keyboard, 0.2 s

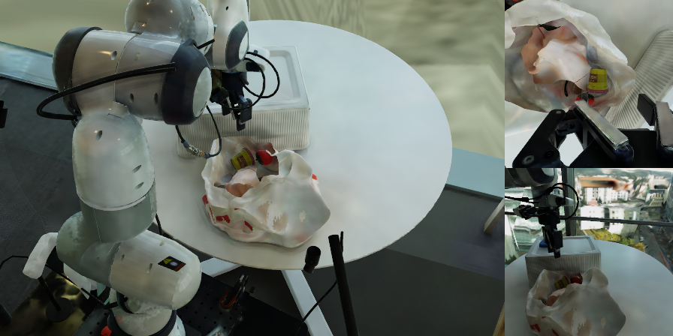R -39 988 965, 4 99 -10, -53 11 84, 63. Camera 1200, 1 77 63, 100 -1 0

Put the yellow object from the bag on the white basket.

> d2 f18 s6
